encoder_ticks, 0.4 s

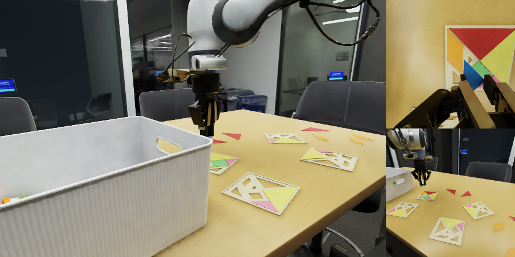R joints -40 37 69 -112 -40 119 -159, 551 220 97, -1 -1 -100, 45 -89 0, 28. Camera 26 535 273, 86 -45 -26, -47 -88 -2
1596,2468,2834,769,1593,3400,233,28

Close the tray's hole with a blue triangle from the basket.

1598,2552,2816,756,1486,3435,272,0
